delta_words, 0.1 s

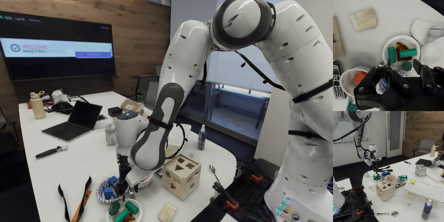R -132 544 493, -3 100 1, -68 -1 -73, 59. Camera 669, 1 35 94, 100 -3 0

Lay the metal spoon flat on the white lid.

R right 58 up 33 away 21 tipnear 1 cw 4 tipright 1 open 1
